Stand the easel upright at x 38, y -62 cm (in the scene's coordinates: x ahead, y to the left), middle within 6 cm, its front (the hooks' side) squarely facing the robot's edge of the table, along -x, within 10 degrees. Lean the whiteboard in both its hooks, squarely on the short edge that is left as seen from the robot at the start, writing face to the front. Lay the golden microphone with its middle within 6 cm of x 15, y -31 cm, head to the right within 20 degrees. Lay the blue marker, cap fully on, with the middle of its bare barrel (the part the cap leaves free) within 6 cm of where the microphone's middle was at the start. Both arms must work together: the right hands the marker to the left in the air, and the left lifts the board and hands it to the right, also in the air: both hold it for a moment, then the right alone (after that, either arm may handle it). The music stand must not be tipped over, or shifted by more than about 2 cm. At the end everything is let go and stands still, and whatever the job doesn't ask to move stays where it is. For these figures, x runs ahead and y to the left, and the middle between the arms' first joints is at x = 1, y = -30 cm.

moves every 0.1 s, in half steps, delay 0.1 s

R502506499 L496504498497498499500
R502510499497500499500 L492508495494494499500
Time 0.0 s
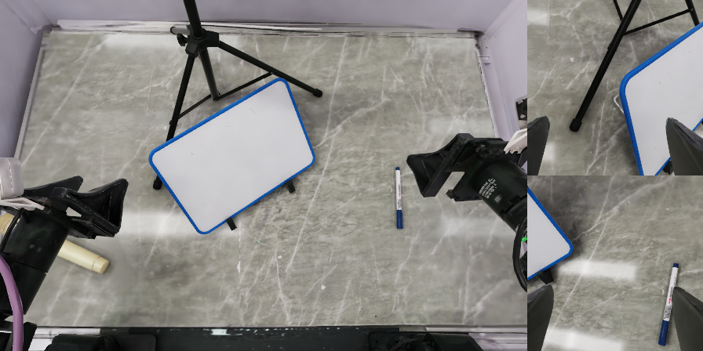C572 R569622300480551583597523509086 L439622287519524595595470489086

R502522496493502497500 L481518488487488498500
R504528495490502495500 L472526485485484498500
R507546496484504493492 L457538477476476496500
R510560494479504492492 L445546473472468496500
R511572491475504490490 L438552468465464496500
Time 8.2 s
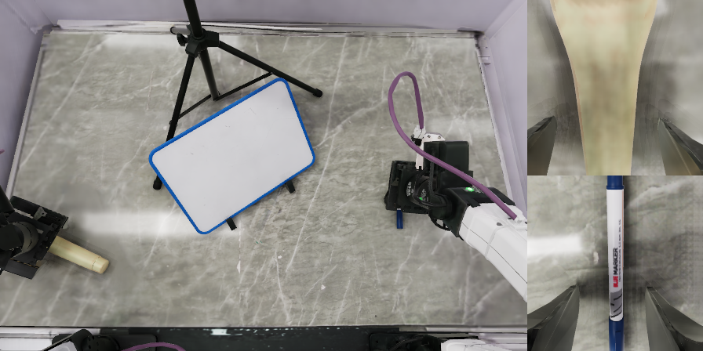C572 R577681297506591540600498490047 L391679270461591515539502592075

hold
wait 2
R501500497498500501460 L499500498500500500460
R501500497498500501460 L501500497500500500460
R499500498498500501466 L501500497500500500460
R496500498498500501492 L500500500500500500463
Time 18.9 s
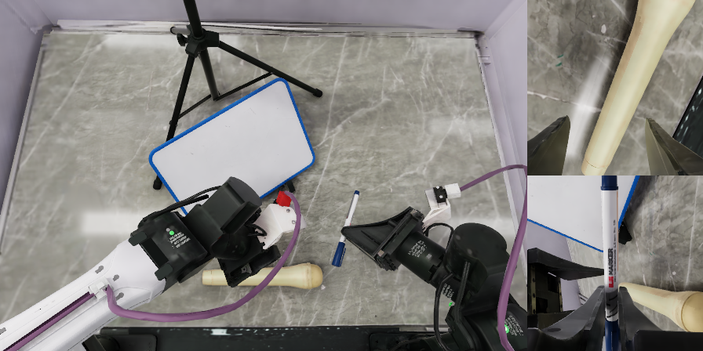C572 R537647274442552563549584476009 L497660263555583501539475411056

R436486518508506502493 L501432539474448474500
R435480521511508503493 L503430543476448473500
R434474522512506504493 L503428543477448470500
R429468523513506506493 L504426545477448470500
R427460527516506507493 L505426546477448470500
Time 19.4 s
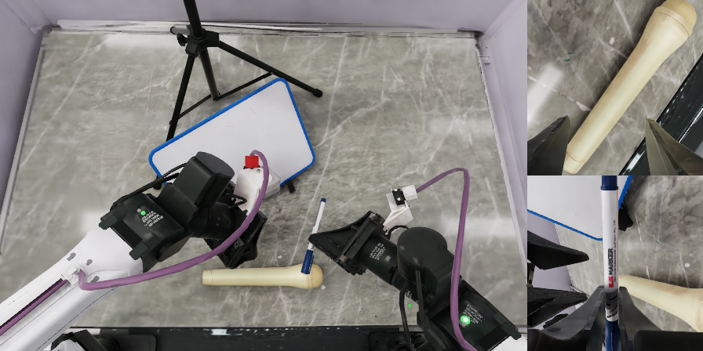C572 R524651272440556557553581475009 L494654269562578505559457432056

R421450528518504510493 L505424549478448472500
R417442530519504512493 L505424549479448470500
R419440529517504513493 L505426549480448472500
R420442526517504513493 L505428549482450471500
R429444525516504514493 L510438546484456475500
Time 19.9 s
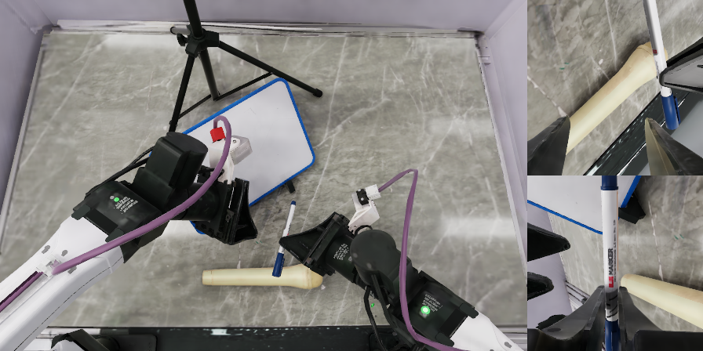C572 R511653271439557555555580478009 L493648276568572513570442459056

R436446526515504512493 L516446544487460475500
R449448524515506512493 L525460541492470479500
R456448525515506512493 L533474538497476483500
R469450522515506512493 L536488534499484487500
R476452522512506511493 L535500530499488491500
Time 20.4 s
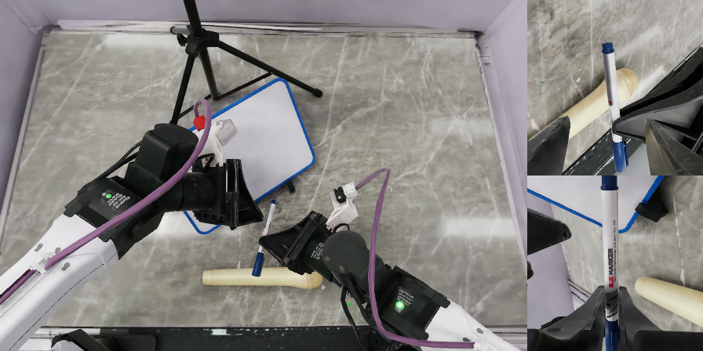C572 R503652271438556555555581480009 L495644280571568520571433477056

R480452522512506511493 L531504528501490494500
R479452520512506511493 L527498521504494495500
R481454519512506511493 L522494520505494497500
R481454519512504511493 L520496521505494497500
R483458518511504510493 L520498521505492497500
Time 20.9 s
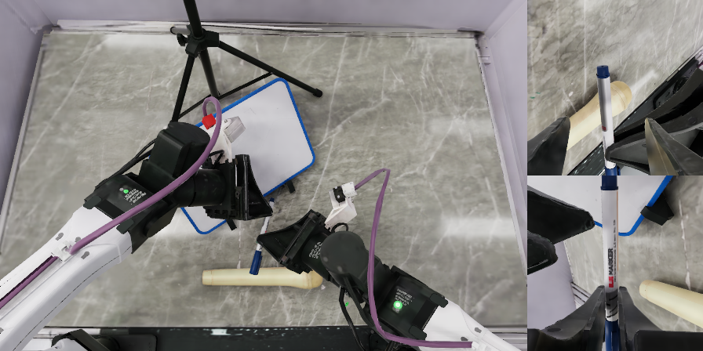C572 R502651272438554556554582481009 L499647283572566520569431480056

R489472512506502506493 L520498521505492497500
R496488505 L519498519506492499500
L516500518504494500500
R502506499 L512498516504494500500
R502508496 L509496515503494498500
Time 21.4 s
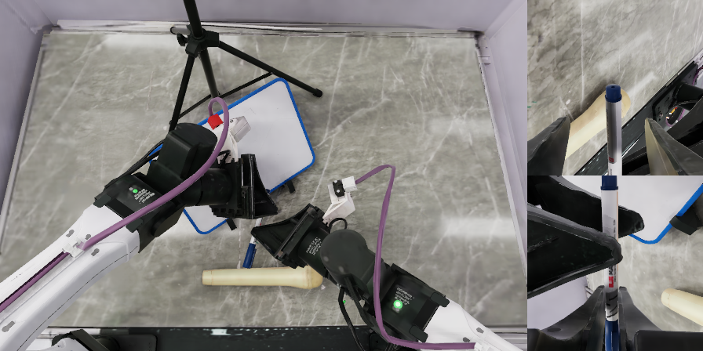C572 R500645274436549559550585483009 L502648284572566521569430480056

R502508496 L508492516503494498500
R503506498 L507490515503494498500
R503506498 L507492515503494498460
R502506496 L507490515503494498460
R501506497 L506490513504494500460
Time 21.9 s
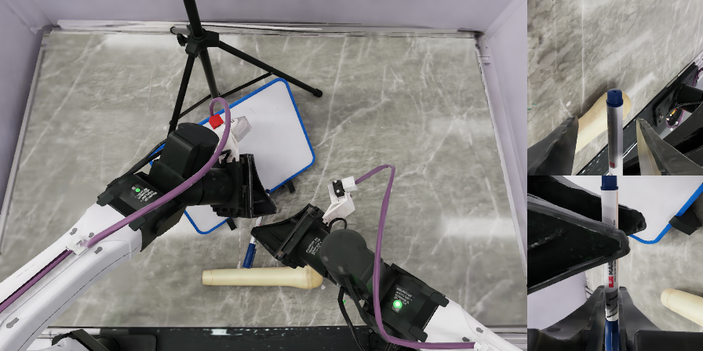C572 R500646274436549559550585483009 L502648284573565521569430480031

R501504497 L504494510503496501482
R503504498 L499496510503496501489
R502502496 L497498511503496501493
R501502497 L497498511503496501493
R501504497 L498498508503498501493
R501502497 L498498508
R501502497 L500498507
R501502497 L499498506
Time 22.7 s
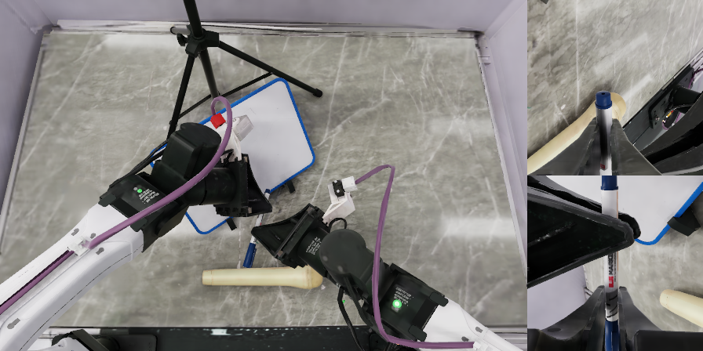C572 R500646274437549560550585483009 L503648284573565522568430480009

R501502497 L499498506
R501502497 L500498504
L499498503
R501502497 L499498503
R501502497 L499498503
L499498503
L499498503
L499498503
L499498503
L499496503
L499498503
L499498503
L499498503
L499498503
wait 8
R502502499500500500527
R501502497500500500527
R502502499500500500524
R500492507505504504500 L502500485494506499493
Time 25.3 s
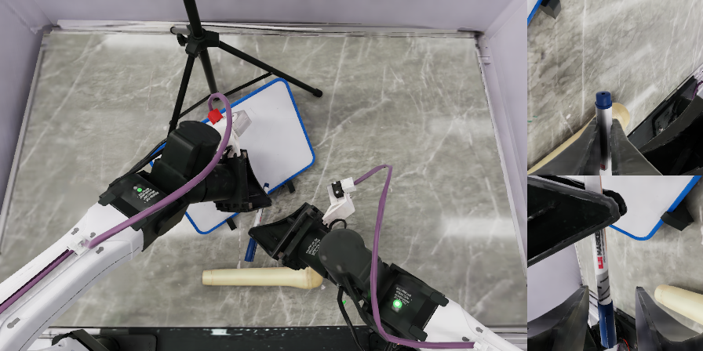C572 R500648273437552557552583482033 L503647288571565528570431480009

R499488510508504505500 L503504475490508499493
R499488510508504505500 L503506475490508499493
R496488509508504505500 L503506475490508499493
R502488503505504504500 L495504477490506499493
R509490499 L488502481493506500493
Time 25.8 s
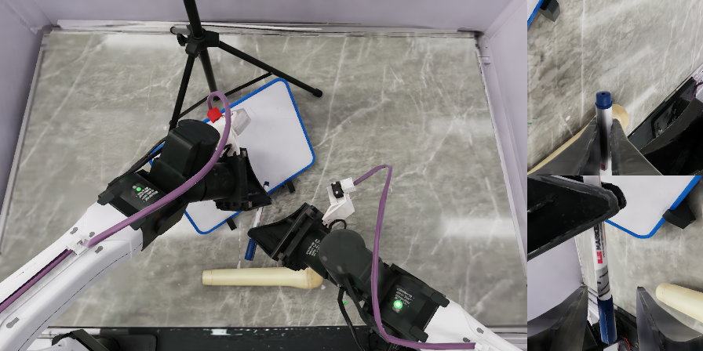C572 R500647273436552557552584482034 L503647288572564527570431480009

R521488489 L470500486
R532488480 L456498490
R541494475500500493500 L433498487500502504492
R549504472500498486500 L419502480501504509492
R548524482501496476500 L409514467501506513492
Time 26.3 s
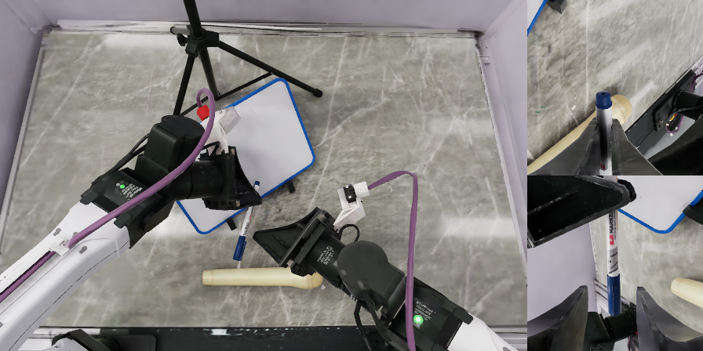C572 R503639270434545560547587487034 L497645287572564526569431479009

R548540489503492467500 L405524460499510517492
R542558500508488460500 L402532452499512522492
R540564511510484456500 L403534450500514523492
R534562517514480454505 L402536445501514525492
R530562519515478453505 L402534445501514525492
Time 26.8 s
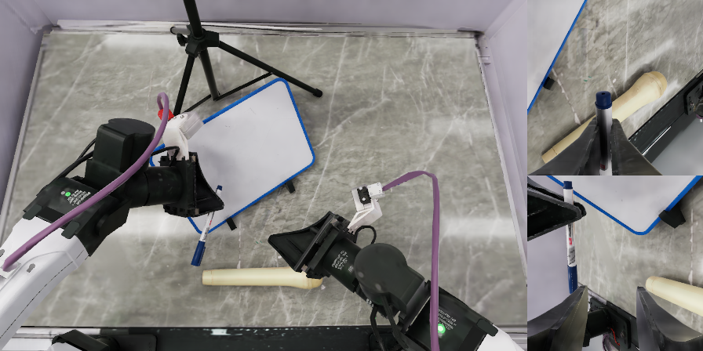C572 R509640270437548561556583493034 L482644285568568528574437474009

R527564521514476451505 L402534445501514525492
R524556520515476453500 L402536445500516526493
R524548523518476456500 L402538445500516526493
R521540527519476458500 L403540442498516527492
R521534530520474460500 L403540442498514527492
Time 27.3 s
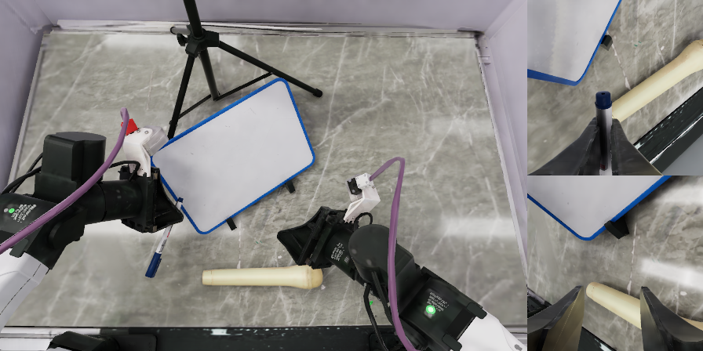C572 R514650274444557560575565508040 L463645279560575529579451465009

R520532532521474459500 L403538442498514527493
R520530532521474459505 L402540445499514529493
R520528532522474460505 L401542446499514529493
R519528535522476460505 L403546450498516527493
R520528537522476460500 L404548456496516528493
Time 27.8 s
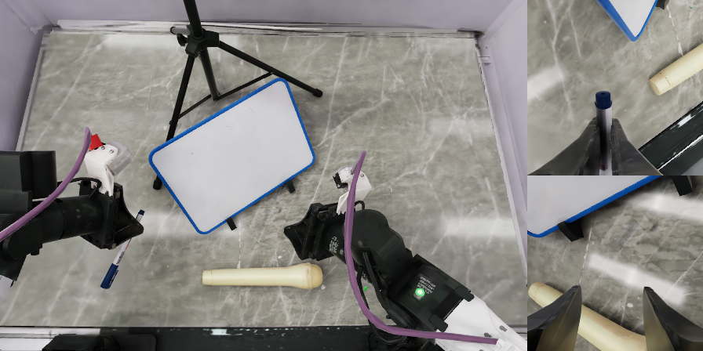C572 R518657278450563559586545525044 L445647274551580532583464458009

R518526541523476462500 L407552464495516526492
R517522543524478464500 L410556469497516525493
R520518547526478463500 L411562475496516524493
R518518548526480463500 L412566479493514523493
R517518551526482465505 L414566483493516523493
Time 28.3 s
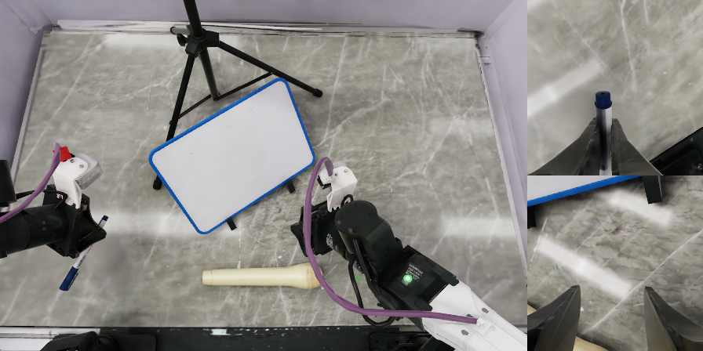C572 R521664281455567559588523541045 L428652273541584535585479452009

R516518552525484468505 L413566486495514522493
R511516552521486473500 L413564488499514522493
R506516551520488478500 L413562493499514522493
R499516548516492483500 L416562493498514520493
R492514547513496490500 L419562494498514520493
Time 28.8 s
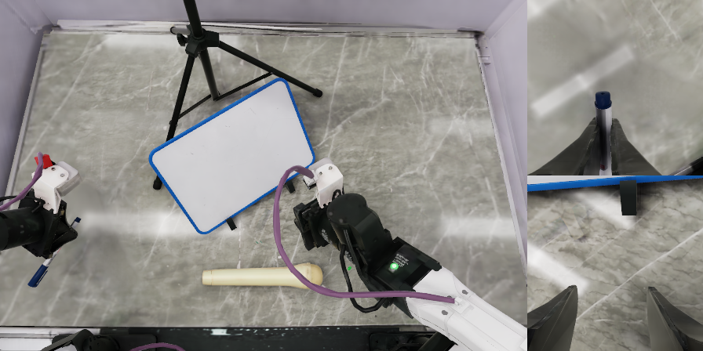C572 R523669286459568561586505551050 L411660274532588536584491447009

R491510546510498494500 L429566492499512517493
R489504542510500496500 L442566489497512514493
R493496538508502497500 L464556487496510509493
R494494532506502499500 L474554485494506506493
R495494529506502499500 L482552483493504504493
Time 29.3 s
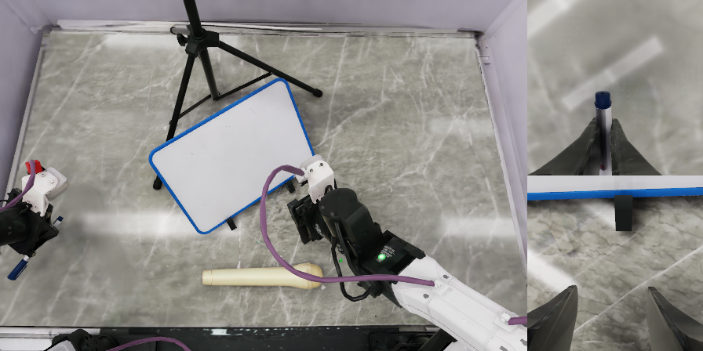C572 R521672289460568562585501553050 L399667276526589538581501442009

R498498527 L486554481491502501493
R499498524 L492548479490500499493
R500498523 L496546479490500499493
R502496522 L500542477490498499493
R502496522 L503544475489498497493
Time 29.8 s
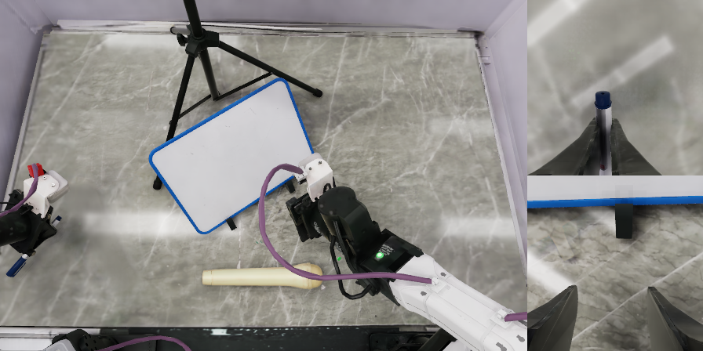C572 R521672290460567562585501553050 L395672277524589539580504440009

R502498522 L502544473489498497493
R502498518 L502542473488498496493
R502500511 L503542475488498496493
L505536474488498496493
L509532473488498496493
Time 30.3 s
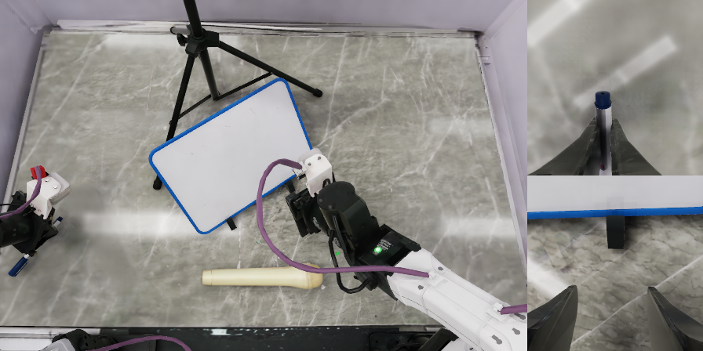C572 R521672293461567563585500553050 L394675277524589539580505440009

L509528473488496496493
L510528470488496496493
L510528470488496496540
L512528469488496496540
L509522473488496496533
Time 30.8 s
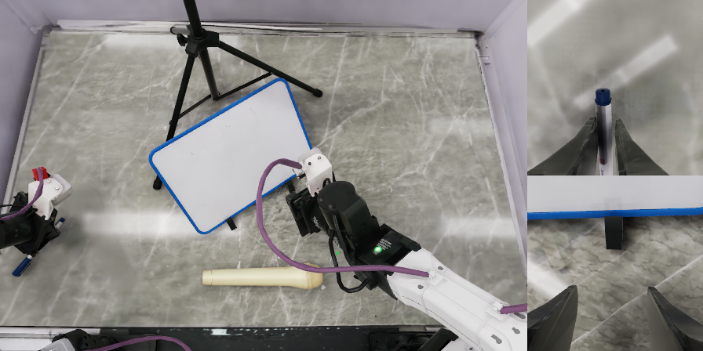C572 R521672293461567564585499553050 L394677276524589538580504440030

L504514483492498498500
L502506492494498499500
L503502493
L502500496
L505500497
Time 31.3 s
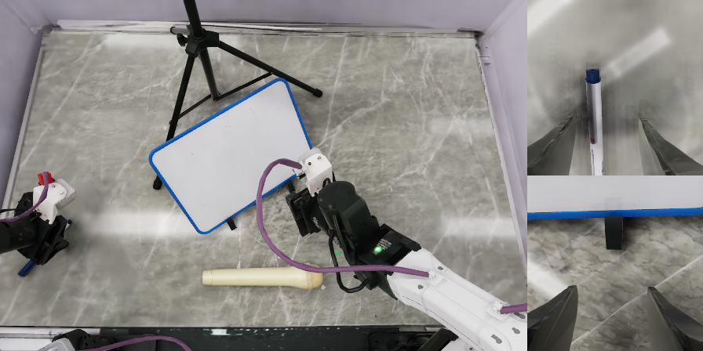C572 R521672293461567564585499553050 L395679274524591535580502440047

L505500497
L503500498
hold
hold
hold
hold
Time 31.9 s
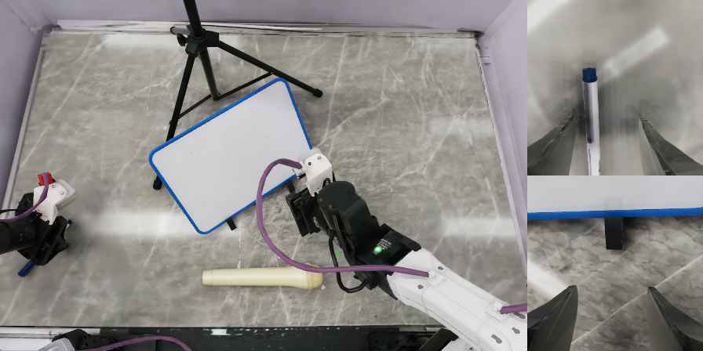C572 R521672293461567564585499553050 L395679273524591534581501441047

hold
R493502507 L501490502
R488506515 L501482502
R479514527 L502460503
R473522536 L501438509503502501500
R472526539 L504420518507508503500
R474524535 L510416524508512505500
R481514526 L516432518507512503500
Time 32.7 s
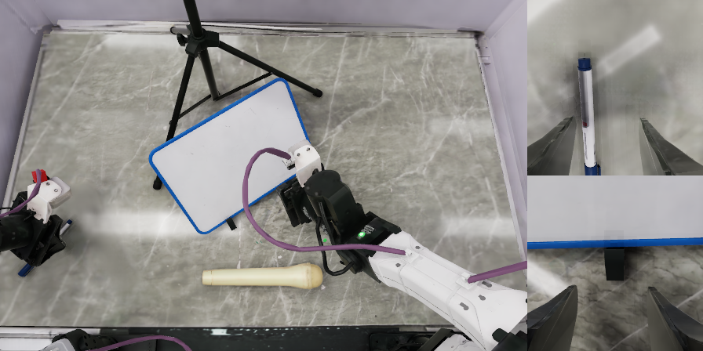C572 R517677298462568563585499553050 L396673273526591532581498441047

R487506517 L526446515504514502500
R491500512 L523454514503514501500
R494500509 L521456518504514502500
R495502508 L514456519507512503500
R496504505 L512460519508512505500
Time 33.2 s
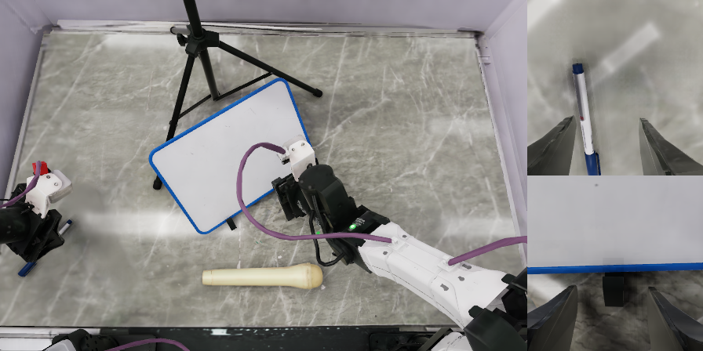C572 R515679301462567563585499552050 L399667274528591530577497436047

R497502502 L508466516508510505500
L509464518509510504500
L508464521510510505500
L509462522510510505500
L507464522510510505500
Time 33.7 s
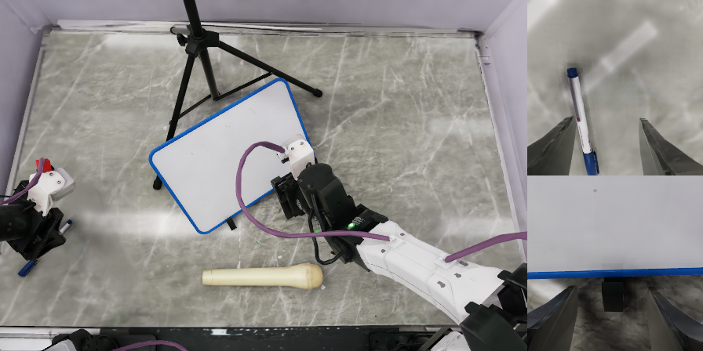C572 R515679302462567564585499552050 L402664275530591528574496433047

L503468520510506505500
L499472517509506504500
L498476515509504504500
L498476515510506505500
L499476517510504505500
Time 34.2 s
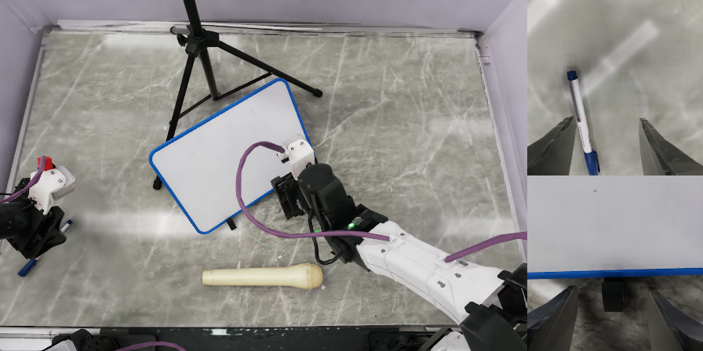C572 R515679302462567564585499552050 L402663275530591527573496432047

L498478515509504504500
L500484512507504503500
L499494506
hold
hold
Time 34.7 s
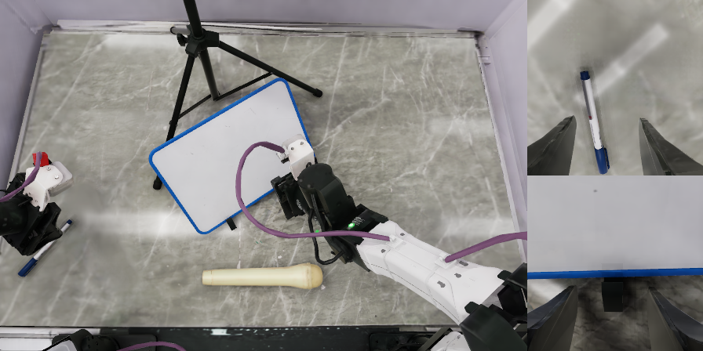C572 R515679302462567564585499552050 L402660277529591531573500431047

hold
R500502500500500500460
R500500500500500500460
R500500500500500500462
R500502500500500500488
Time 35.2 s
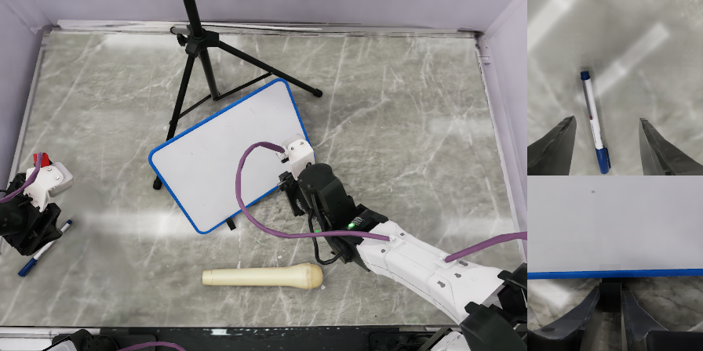C572 R515679302462567564585499552013 L402660277529591531572501431047

R500502500498502501488
R500502500498502501488
R501496497 L508500502
R502492496 L515498505500500496500
R503482493 L530494510499500494500
R506472491 L542490514498500489500
R518460487 L559482520498498485500
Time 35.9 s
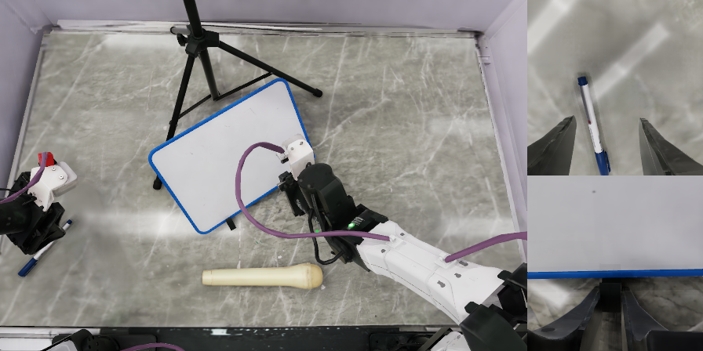C572 R515679302462567564585498553013 L404660278530591530570500429047

R526448481498504501490 L571478524498496482500
R544444480500508500490 L581474528496496479500
R556442484504510502490 L586474529495494477500
R571450489506516506490 L587472531494492475500
R581456490509518506490 L589476529491492475500
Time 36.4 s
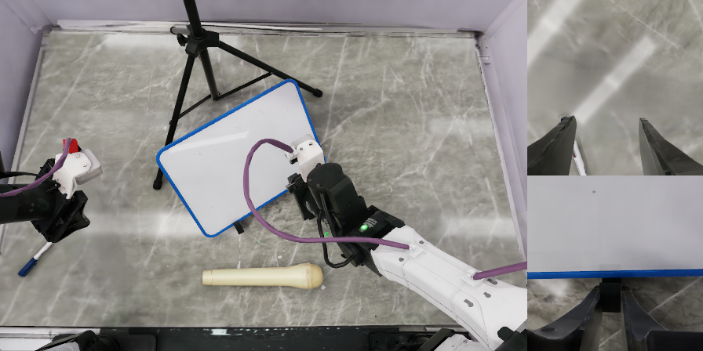C572 R521675299466571562587498550013 L418655283539588528566495425047

R586464491509520506490 L589480529491492475500
R586468491510520508490 L589480529491492475500
R586468494510520508490 L588478532491492475500
R584468495511518507490 L588474539494492475500
R582468496512518509490 L588474544496492474500
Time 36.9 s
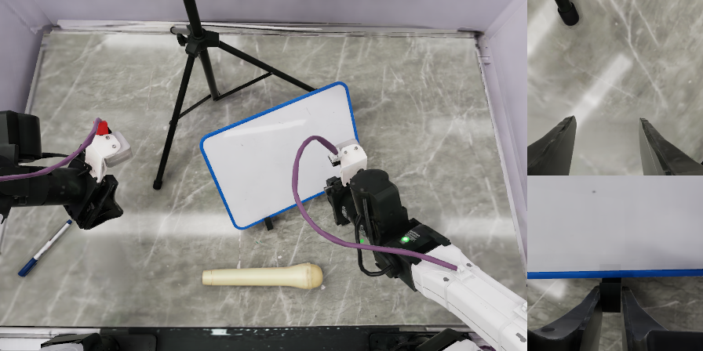C572 R540674297476572566593497537013 L435651287550584523563483425047

R578470494512516509490 L588474544497492476500
R577472492511514510490 L588474544496492474500
R576474490510514508490 L590474546496494474500
R576476490510512508490 L590476546498494473500
R575478489510512505490 L592478546498494473500
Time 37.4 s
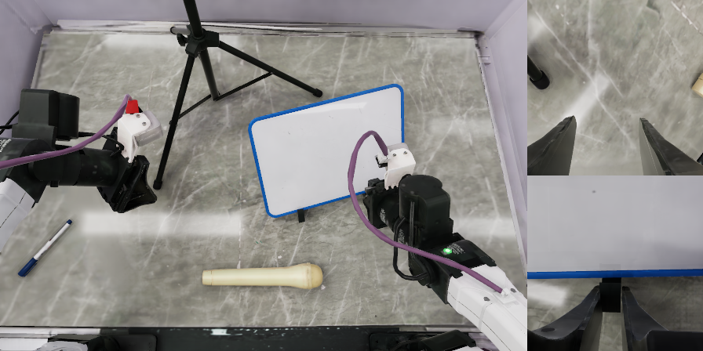C572 R559672295486571569597497522013 L451647293560578520560473425047

R575480489510512505490 L595482542497496469500
R574482490510512505490 L597484546496496467500
R574482490510510505490 L597490546497498464506
R572482491510510505490 L600492546497498464506
R569482490510508505490 L601492545499500461507
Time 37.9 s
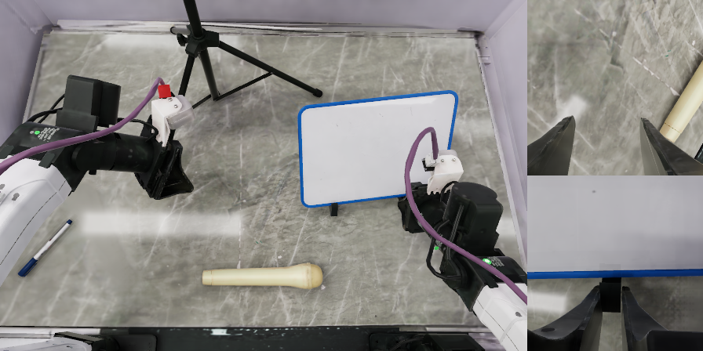C572 R576671293496571571600497509013 L466647297570570516555462425049

R567484491510508505490 L602490547499500461500
R559488492510504505490 L602490547500500458506
R551492494510502505490 L603492544498500459500
R531500497512498504490 L603492544498502459506
R519506500510496505490 L603494540498502459500
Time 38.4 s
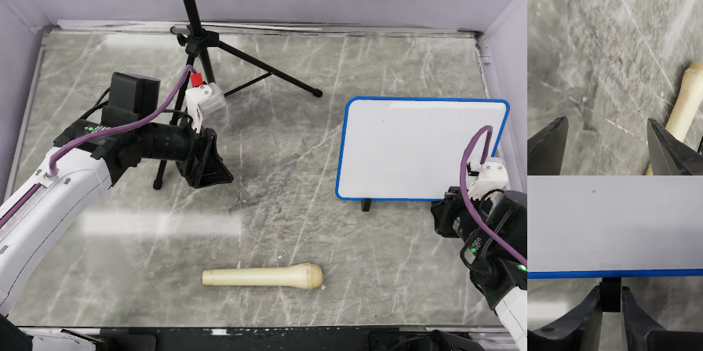C572 R594671290506570571600497494013 L486648303584553512543449426060

R503516505510492505490 L601496538497502457505
R497518511512490504490 L600494539497502457500
R496516517515492502490 L600494537497504457505
R495512519517492501490 L598496533496504460500
R495512515515492502490 L598494533498504459505
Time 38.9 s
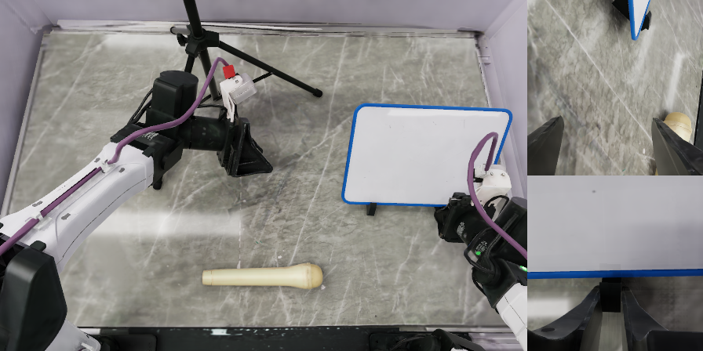C572 R597676289506571570600498494013 L504650308593535508529438427066

R495514510511494503490 L595484535501504460500
R493510504508494502490 L569474532505502466500
R491508501507496503490 L562464535506500468500
R492508498505496504490 L554462530507500470500
R492510495504496502490 L554466530508500471500
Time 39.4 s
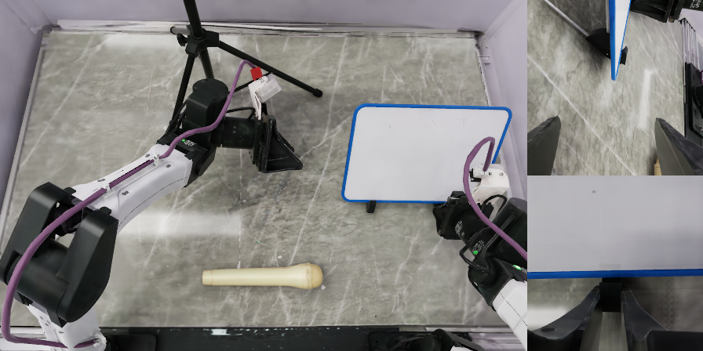C572 R598678291505568573600498495013 L518653311598520504517431430070

R492508495504496502490 L543478520505500478500
R491508494 L535482518505500481506
R491508494 L529478517505498481506
R491506494 L527478521506498482500
R491506494 L527484516505498485500
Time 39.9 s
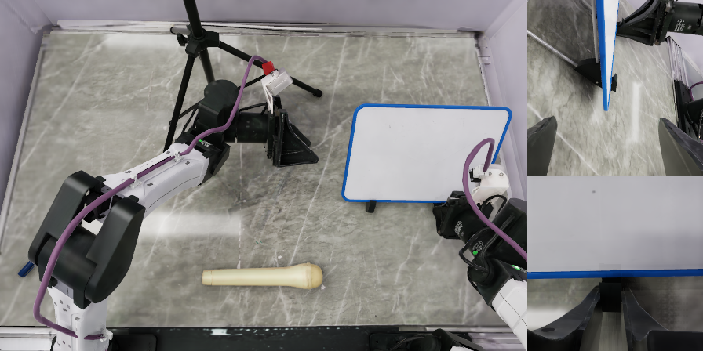C572 R598678291505568573600498495013 L525652314599510503509429430076

R491506494 L524486516503498486500
R492504495 L523486514504498488500
R492504495 L523488514504498488500
R492504495 L518488514504498488500
R492504495 L515488512505496490500
